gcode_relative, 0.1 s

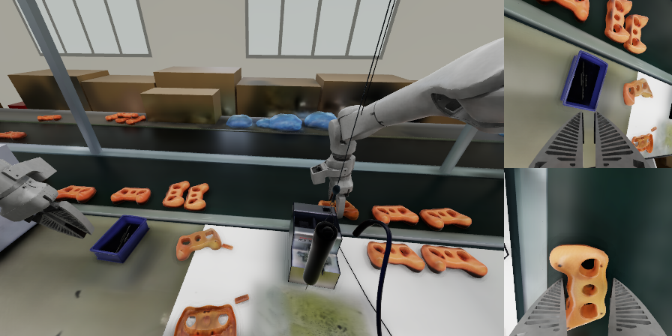R 471 -305 19, 6 -16 -98, 100 0 6, 81. L 256 477 139, 10 -41 -91, 12 -90 42, 19. Base. Camera -117 27 579, 84 -1 -54, -1 -100 0

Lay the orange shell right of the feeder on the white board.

T1 G91 G1 X-0.1 Y-0.3 Z0.1 A0.0 B0.1 C-0.1 S52.3
T2 G91 G1 X0.0 Y0.0 Z0.0 A0.0 B0.0 C0.0 S20.5
